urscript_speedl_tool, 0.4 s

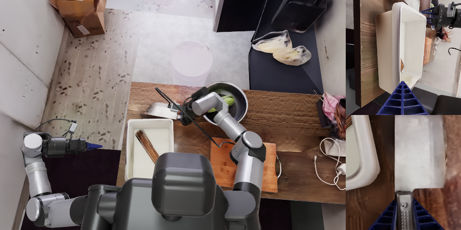R 43 1271 436, -45 89 8, 19 1 98, 25. L -334 1150 251, 85 50 18, 50 -86 6, 0. Camera 1335, 0 94 33, 100 0 0

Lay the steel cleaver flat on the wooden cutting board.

speedl(in_tool([0.006, 0.012, -0.042, -0.01, 0.00, 0.04]), a=5) # right
rq_move(255) # right
speedl(in_tool([0.000, 0.000, 0.000, 0.00, 0.00, 0.00]), a=5) # left
rq_move(255) # left
